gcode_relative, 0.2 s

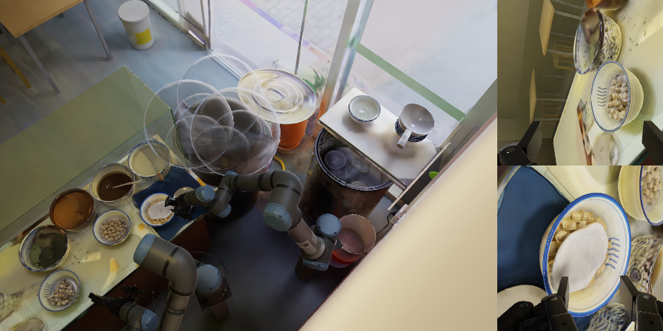R 422 346 155, 35 57 -74, 39 63 67, 49. L 111 759 257, 70 62 -35, -14 -37 -92, 88. Camera -423 294 1993, 43 -19 -88, -40 -91 0

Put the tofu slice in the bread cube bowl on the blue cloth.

T1 G91 G1 X-1.5 Y-1.6 Z6.5 A0.0 B0.0 C0.0 S54.8
T2 G91 G1 X0.0 Y0.0 Z0.0 A0.0 B0.0 C0.0 S87.5
